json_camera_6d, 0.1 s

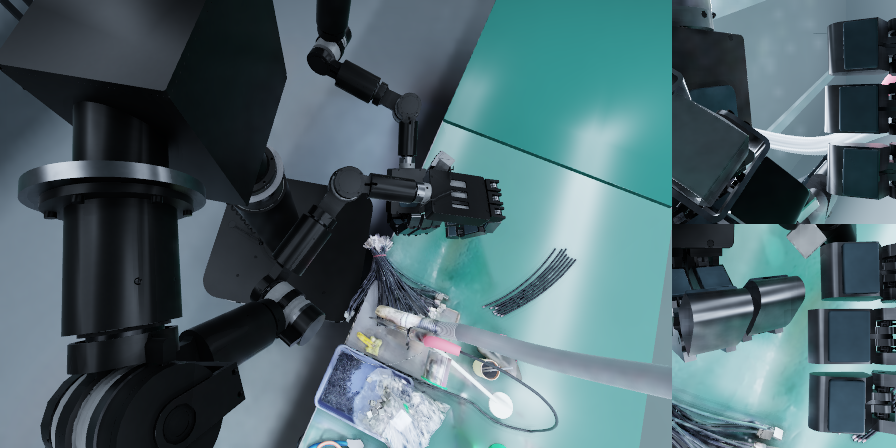R 275 -44 776, -13 30 94, -73 -67 12, 12, tips -111 -70 127, -93 -91 117, -66 -105 116, -44 -123 112. L 264 -28 773, 34 18 -92, -59 81 -6, 27, tips -111 68 129, -98 99 127, -75 119 127, -51 136 119. Base. Camera 920, 0 -32 -95
{"right": {"position": [0.275, -0.044, 0.776], "rotation": [-0.670, 0.676, -0.306, -0.731, -0.672, 0.117], "gripper": 0.012, "thumb": [-0.111, -0.070, 0.127], "index": [-0.093, -0.091, 0.117], "middle": [-0.066, -0.105, 0.116], "ring": [-0.044, -0.123, 0.112]}, "left": {"position": [0.264, -0.028, 0.773], "rotation": [-0.734, -0.559, -0.387, -0.586, 0.809, -0.057], "gripper": 0.027, "thumb": [-0.111, 0.068, 0.129], "index": [-0.098, 0.099, 0.127], "middle": [-0.075, 0.119, 0.127], "ring": [-0.051, 0.136, 0.119]}, "base": [0.000, 0.000, 0.000]}

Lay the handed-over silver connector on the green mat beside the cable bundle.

{"right": {"position": [0.275, -0.043, 0.777], "rotation": [-0.670, 0.676, -0.306, -0.731, -0.672, 0.116], "gripper": 0.011, "thumb": [-0.111, -0.070, 0.127], "index": [-0.094, -0.091, 0.117], "middle": [-0.066, -0.104, 0.115], "ring": [-0.044, -0.123, 0.112]}, "left": {"position": [0.263, -0.028, 0.773], "rotation": [-0.738, -0.555, -0.384, -0.584, 0.810, -0.047], "gripper": 0.009, "thumb": [-0.112, 0.069, 0.128], "index": [-0.092, 0.091, 0.120], "middle": [-0.065, 0.104, 0.118], "ring": [-0.042, 0.121, 0.110]}, "base": [0.000, 0.000, 0.000]}
